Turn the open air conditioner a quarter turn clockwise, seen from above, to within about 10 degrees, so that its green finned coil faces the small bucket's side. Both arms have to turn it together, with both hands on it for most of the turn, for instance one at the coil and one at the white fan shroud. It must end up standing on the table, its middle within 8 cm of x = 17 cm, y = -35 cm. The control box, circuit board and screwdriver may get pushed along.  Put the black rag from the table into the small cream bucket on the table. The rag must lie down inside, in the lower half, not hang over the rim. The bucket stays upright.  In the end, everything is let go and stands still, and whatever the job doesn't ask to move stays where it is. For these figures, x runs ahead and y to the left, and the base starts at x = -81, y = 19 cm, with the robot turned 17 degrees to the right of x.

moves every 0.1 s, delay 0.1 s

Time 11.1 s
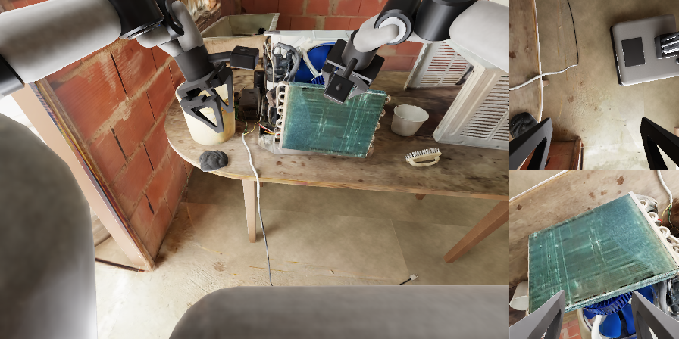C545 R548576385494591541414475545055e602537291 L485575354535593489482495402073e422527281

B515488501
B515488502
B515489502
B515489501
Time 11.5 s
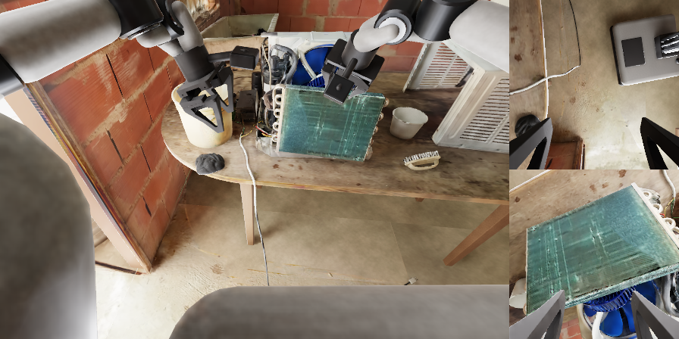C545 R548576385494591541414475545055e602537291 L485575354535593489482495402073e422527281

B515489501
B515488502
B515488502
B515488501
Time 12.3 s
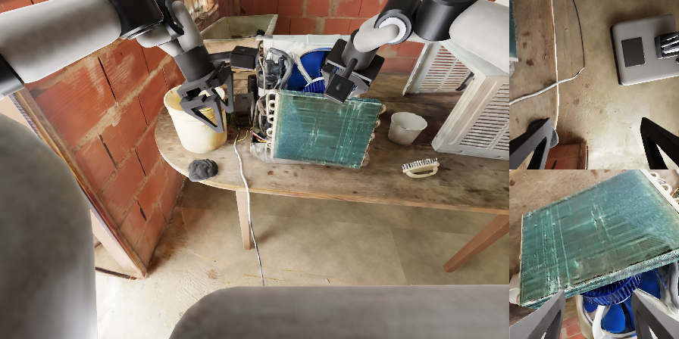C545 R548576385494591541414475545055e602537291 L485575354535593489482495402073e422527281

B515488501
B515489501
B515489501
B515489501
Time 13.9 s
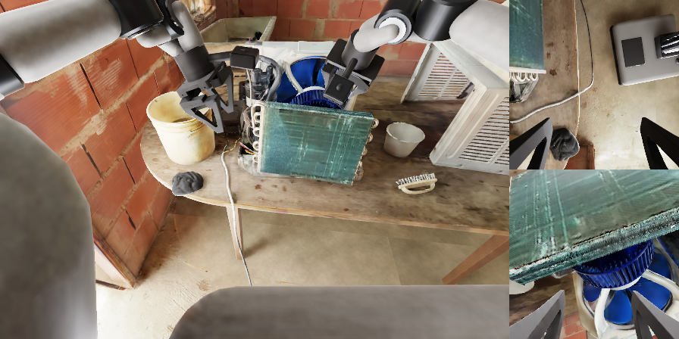C545 R548576385494591541414475545055e602537291 L485575354536593489482495402073e422527281

B515488501
B515488501
B515488501
B515488501
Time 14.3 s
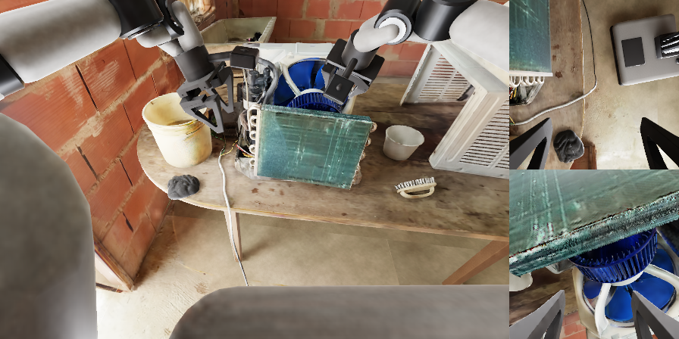C545 R548576385494591541414475545055e602537291 L485575354536593489482495402073e422527281

B515488502
B515488502
B515488502
B515488501
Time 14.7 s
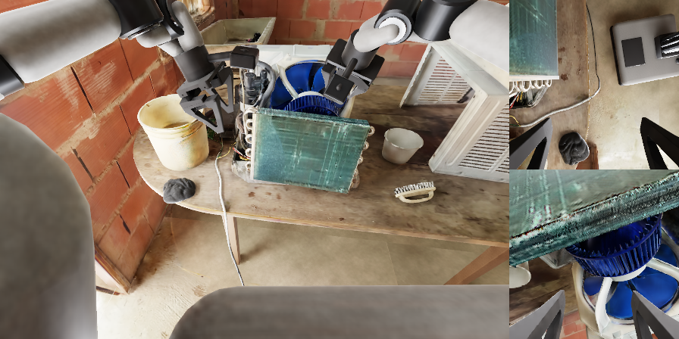C545 R548576385494591541414475545055e602537291 L485575354536593489482495402073e422527281

B515489501
B515489501
B515489501
B515488502
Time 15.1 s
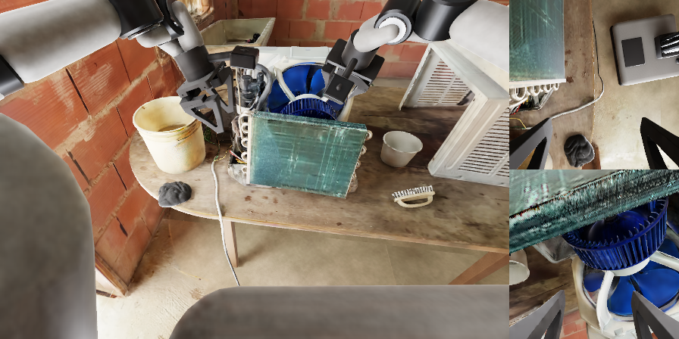C545 R548576385494591541414475545055e602537291 L485575354536593489482495402073e422527281

B515488502
B515488502
B515488501
B515488501
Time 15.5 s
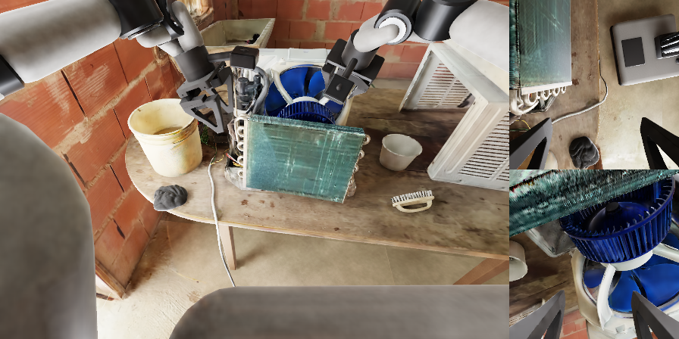C545 R548576385494591541414475545055e602537291 L485575354536593489482495402073e422527281

B515488501
B516488501
B516488502
B515488502
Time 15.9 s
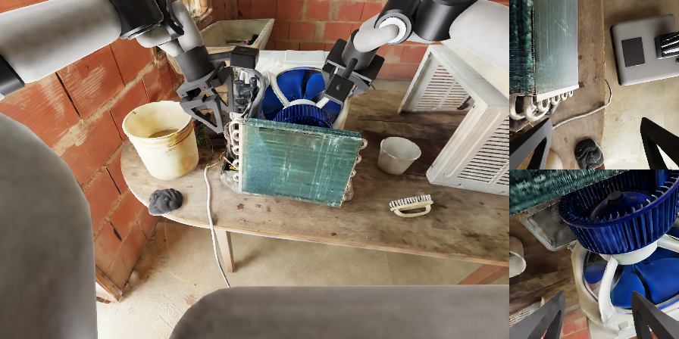C545 R548576385494591541414475545055e602537291 L485575354536593489482495402073e422527281

B515488501
B515489501
B515489501
B515489501
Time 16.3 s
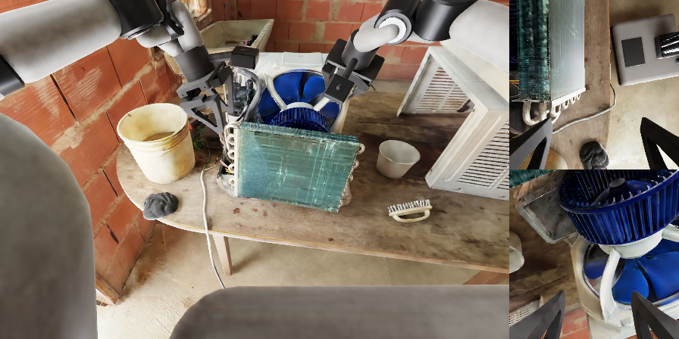C545 R548576385494591541414475545055e602537291 L485575354536593489482495402073e422527281

B515488502
B515488502
B515488502
B515488501
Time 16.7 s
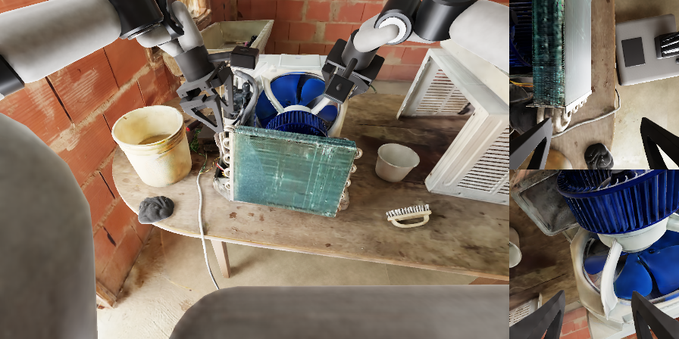C545 R548576385494591541414475545055e602537291 L485575354536593489482495402073e422527281

B515488501
B515488501
B515488501
B515488502
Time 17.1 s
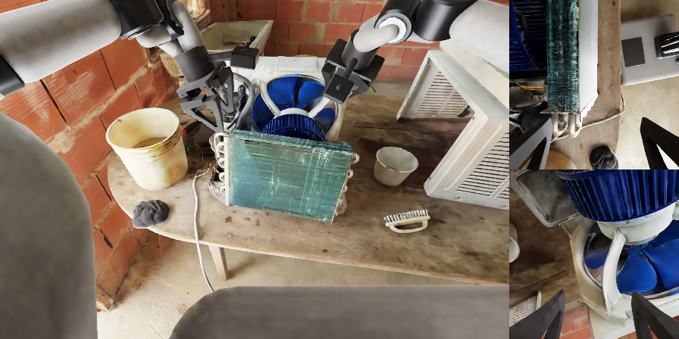C545 R548576385494591541414475545055e602537291 L485575354536593489482495402073e422527281

B515489502
B515489501
B511492501
B507494501
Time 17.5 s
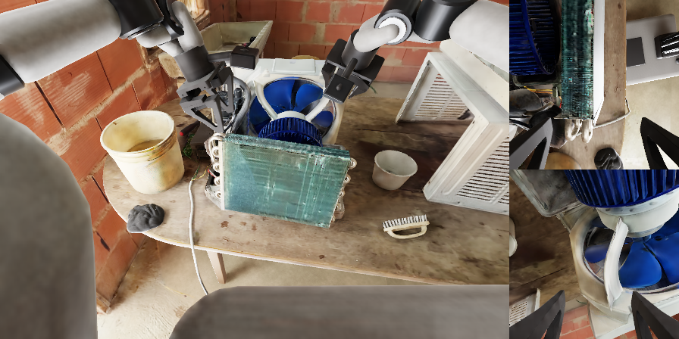C545 R548576385494591541414475545055e602537291 L485575354536593489482495402073e422527281

B504497500
hold
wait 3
R499501503 L500502500
R498504506 L501504501
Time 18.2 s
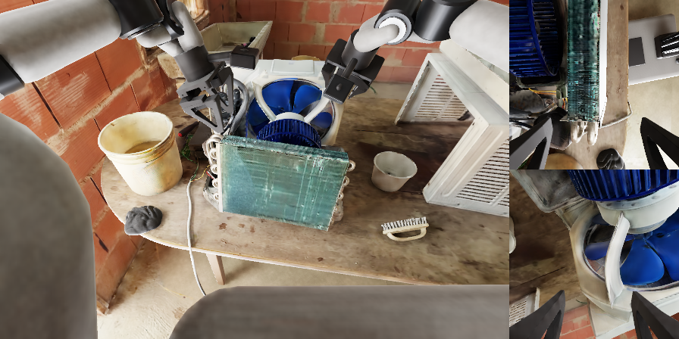C545 R548576385494591541414475545055e602538292 L485575354536593489482495402073e422528282

R495509512502499499500 L503510503500499501500
R492513516503499499500 L504515504
R489518518503499500500 L505520504e505502505
R489522518 L505522505500498500500e505502506
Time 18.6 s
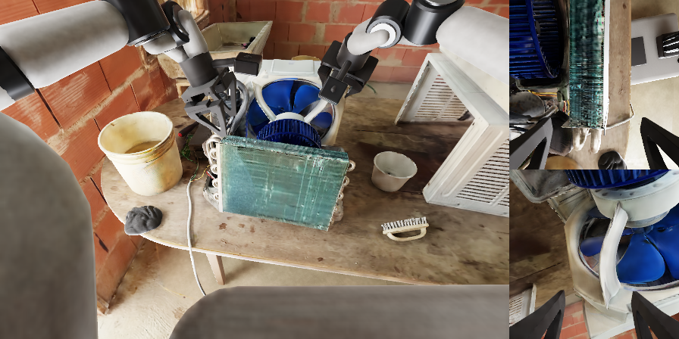C545 R547579391497590544414475544055e599540294 L486579355535593489482495402073e423529283

R491524516501498500500 L506519505
R492524514 L509515504
R493523511 L507518501
R495523510 L506520499
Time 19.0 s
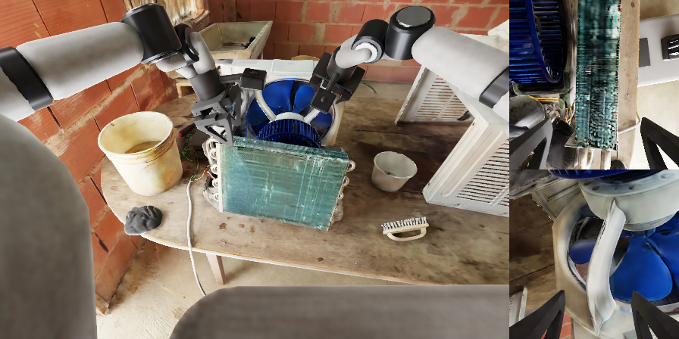C545 R545587398497589546414474543055e593544298 L488586357535593490484496401073e424531285

R495521509 L505516499
R495518508 L504512500
R495514506 L503510499
R496508503 L502507500
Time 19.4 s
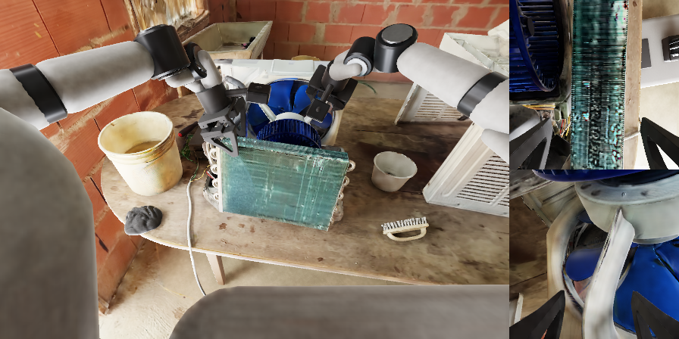C545 R545595401497589545413475543055e589548300 L490592356536593490483496401073e425534286

R497506503 L502505500500499500495
R498506504 L502505500500499500495
R498507504 L501506499
R498507503 L502507499
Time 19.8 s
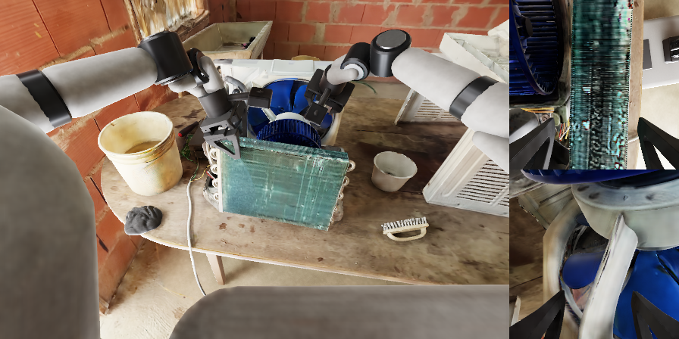C545 R544598403497589545413475543055e588549301 L491594356536593490484496401069e425535286

R498505502 L501505500
R498505503500500501490 L501504500500500501494
R498505504500500501490 L501504500500500501494
R497504502500499501488 L501504500500499501490
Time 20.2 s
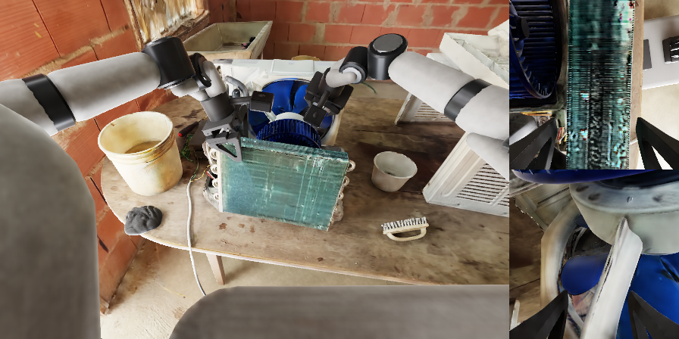C545 R544600404497589545414475543044e586549302 L492596356536593489483495402062e425536286

R497501500500499501494 L500502501500499500493
hold
hold
hold
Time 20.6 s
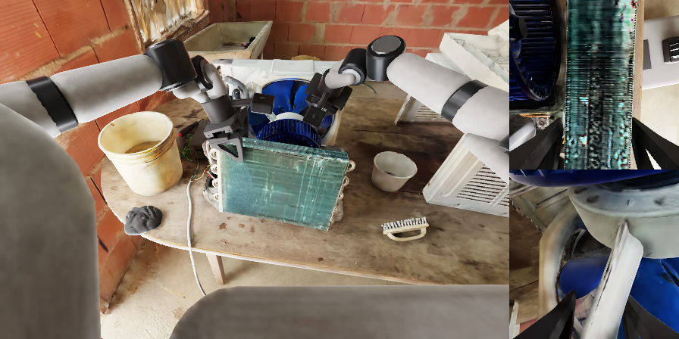C545 R544601404496589545413474543038e586550302 L492597356536593489484495401055e425536287

hold
R499500500501500500493 L499500501500500501493
R499500500501500500493 L499500501500500501493
hold
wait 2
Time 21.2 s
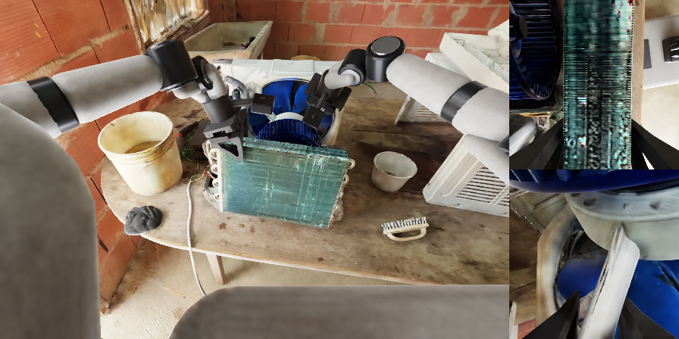C545 R543601404495589545413474542031e586550302 L492597356536593489484495401048e425536287

hold
R499499500500500500469 L500499500500500500460
R500499500500500500469 L500499500500500500460
R502500499499500499478 L499499501501499500460
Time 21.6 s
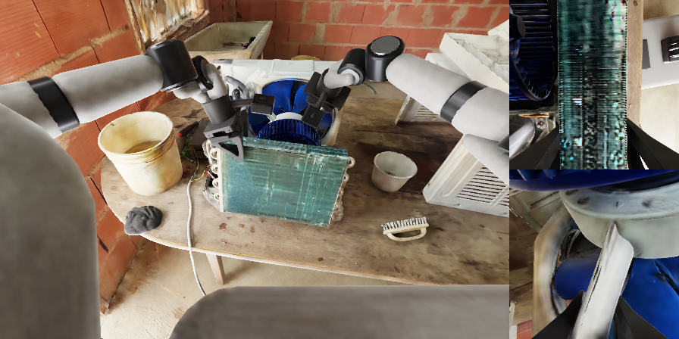C545 R543601404495588546414473542023e586550302 L492597356535593489484494402043e425536287

R502500499499500499478 L500499501501499500460
R501500499499500499478 L501499501501500500460
hold
R502501499
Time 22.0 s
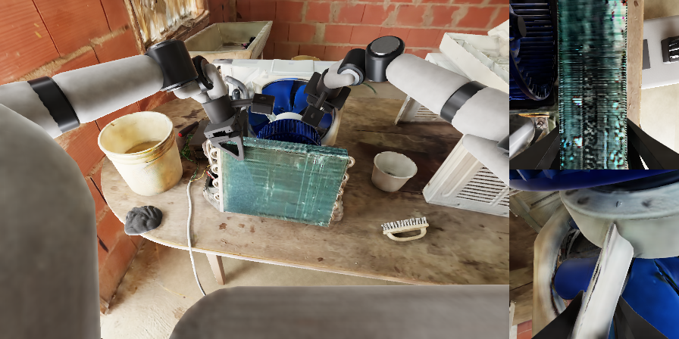C545 R543601404495589546414473542023e586550302 L492597356535593489484494401043e425536287

R503501499
R503501499
R502501499
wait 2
R506501500500501499490 L496493506503499500490
R511501501500502498490 L492488511504498501490
R515501501500502497490 L490484514505498501490
R518501502500503497490 L489480517506498501490
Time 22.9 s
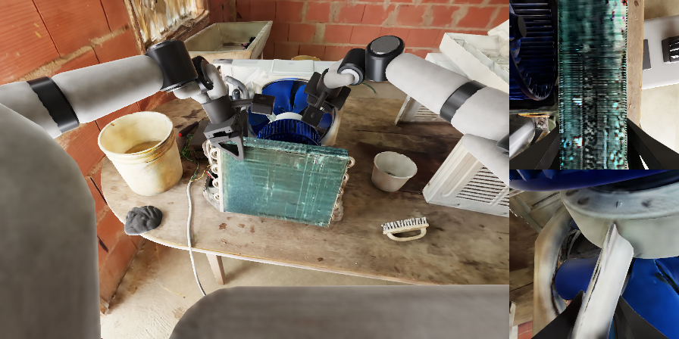C545 R543601404495589546414473543023e585550302 L492597356536593489484494401043e425536287

R518502501500503497490 L488480517506497501490
R521503502500503496490 L486477520507497501490
R523503502500504496490 L485474522508497502490
R524503502500504496490 L484473524508496502490
R525503502500504496490 L484472524508496502490
R526503502500504495490 L483471525509496502490
R528504502500505495490 L481469527510496502490
R529504502500505495490 L481468528510496502490
R529504502500505495490 L480466529510496502490
R531504502500505495490 L480465530511495503490
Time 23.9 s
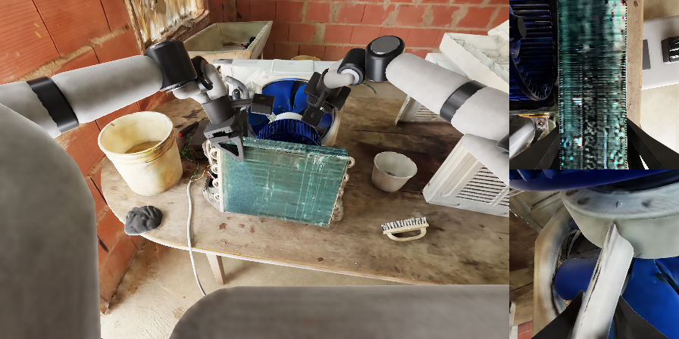C545 R543601404495589546414473543023e585550302 L492597356536593489483494402043e425536287

R530504503500505495490 L480466530511495503490
R530504503500505495490 L480466530511495503490
R530504502500505495490 L480466530511495503490
R530504502500505495490 L480466530511495503490
R530504502500505495490 L480466530511495503490
R530504503500505495490 L480466530511495503490
R530504503500505495490 L480466530511495503490
R530504502500505495490 L480466530511495503490
R531505502500505495490 L480466530511495503490 B500504496
R530504502500505495490 L480466530511495503490 B500509492
R530504503500505495490 L480466530511495503490 B500514489
R529504503500505495490 L479466530511495503490 B499518489
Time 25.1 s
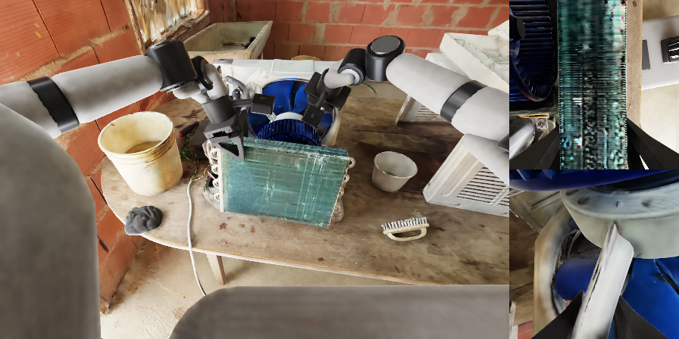C545 R543601404495589546414473542023e585550302 L492597355536592488483494402043e425536287

R529504502500505495490 L478466530511495503490 B499519487
R529504501499505495490 L477466531511494503490 B499520487
R529504501499505495490 L476466532512494504490 B498520487
R528505501499505495490 L476466532512494504490 B498520487
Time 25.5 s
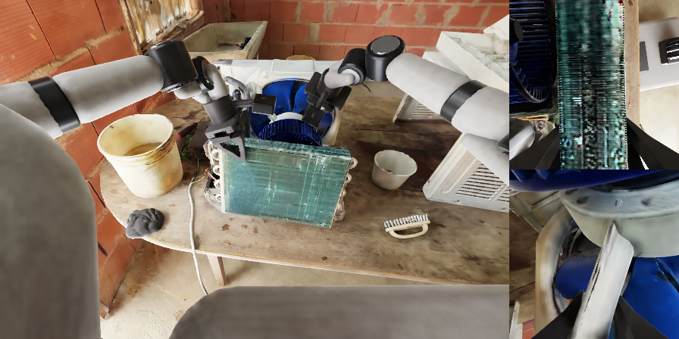C545 R543601405495588546414473542023e585550302 L493597355537592487482493402043e426536287

R528505501499505495490 L475466533512494504490 B498520486
R528504501499505495490 L475466533512494504490 B498520486
R528504500499505496490 L475466533512494504490 B498520486
R528505500499505496490 L472462537514493504490e497483495 B498520486
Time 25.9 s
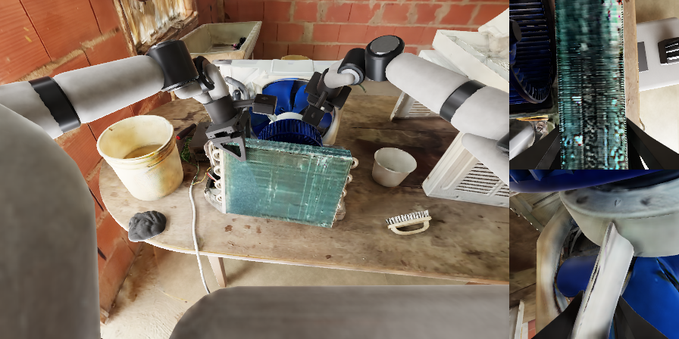C545 R543601405496588547414473543023e585550302 L494597354537592487482493402043e426536287

R526504500499504496490 L472466534512493504490 B498519486
R527503500499504495490 L473466535513493504490 B498519486
R527503500499504495490 L468462540514492505490e496483495 B498519486
R526503500499504496490 L471467536513493504490 B498519485
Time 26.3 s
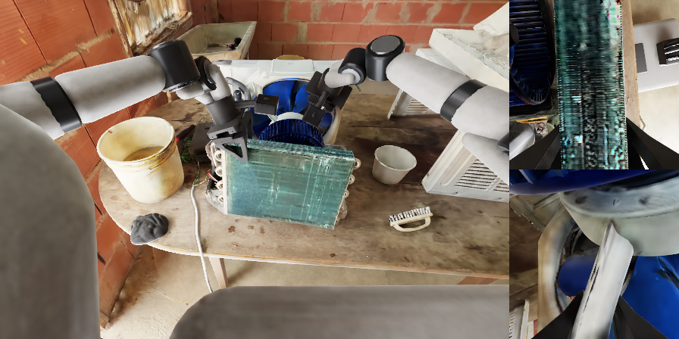C545 R543600405496588547414473543023e585550303 L494597354537592486481493402043e426536287

R532503499499505495490e510497495 L473467535513493504490 B498520485
R528503498499504495490 L469462540514492505490e497483495 B498521485
R525503499499504496490 L470467536512493504490 B498522481
R523503498499504496490 L460460544515490506490e495481493 B498523479
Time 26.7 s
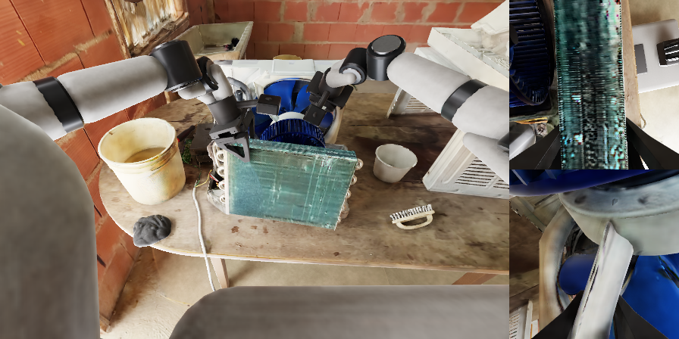C545 R545600406497588547414474544023e585550302 L496597354538592486480493402043e426537288

R521503498499503496490 L465467537513491505490 B498519481
R523503499499503496490 L467467537513492505490 B498520483
R525503499499503496490 L463462542515491506490e496483494 B498518485
R524504498498503496490 L467467538513492505490 B498518484
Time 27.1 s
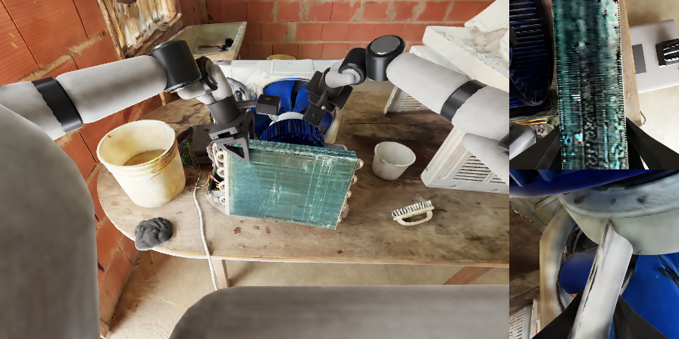C545 R544600406497588547414473543023e585550302 L496597353538591485480493402043e426536287

R525504498498504496490 L462462544515491506490e496483494 B498519485
R524504498498503496490 L467467538513492505490 B498519484
R525504498498503496490 L461462545515490506490e495483494 B498519485
R524504498498503496490 L461463545515490506490e495484494 B498519485
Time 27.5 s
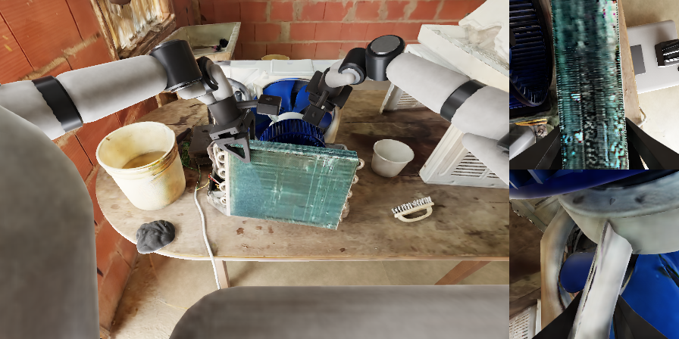C545 R544600406497588547414473544023e585550303 L496597353538591485480492402043e426536287

R529504496498504495490e510497495 L465467540514492506490 B499519483
R535505495498504495490e513497493 L469467539514492505490 B499521483
R540504493498504494490e517496492 L473468536513493504490 B499520482
R535504494498504495490 L476468535513494504490 B499524482
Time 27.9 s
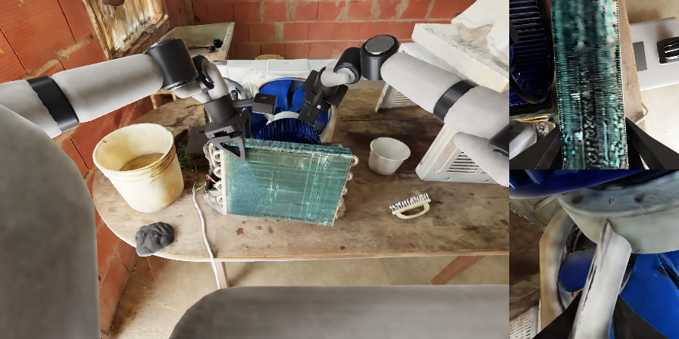C545 R542600406495588548414472543023e583550303 L493597354537592487482493402044e425536287

R536506497498505494490e510496495 L476468534513494504490 B498521488
R544505496498505493490e515495493 L478468534513494503490 B499522488
R547506494497506493490e518495492 L480468534513494503490 B499523488
R540505495498505494490 L480468534513494503490 B499523485
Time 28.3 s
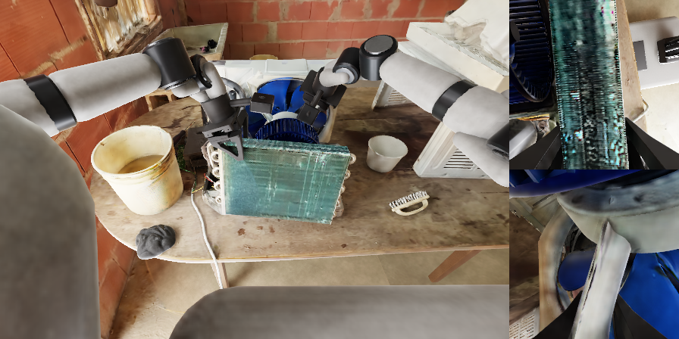C545 R540600407495588548414471543022e583550304 L492597355536592487483493402044e425536286

R545506493498505493490e518495492 L480469533512495503490 B499523485
R546507493497505493490e518495492 L480469533512495503490 B499519486
R546506493497505493490e518495491 L475464538514494504490e498485497 B499521484
R537505494498504494490 L478469533512494503490 B499521484
